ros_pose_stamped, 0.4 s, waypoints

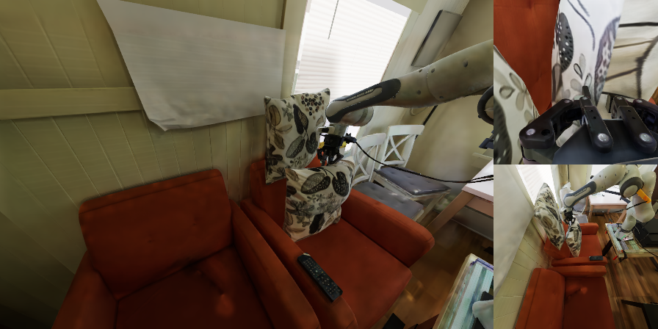R 641 -55 126, -14 23 -96, -99 -2 14, 25. Camera 256 663 548, 73 -45 -52, -50 -86 3
pose: {position: {x: 0.6413, y: -0.0552, z: 0.1260}, orientation: {x: -0.703, y: 0.698, z: 0.132, w: 0.034}}
gripper: {position: 0.0245}

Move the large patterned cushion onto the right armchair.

pose: {position: {x: 0.6409, y: -0.0553, z: 0.1186}, orientation: {x: -0.702, y: 0.699, z: 0.131, w: 0.033}}
gripper: {position: 0.0618}
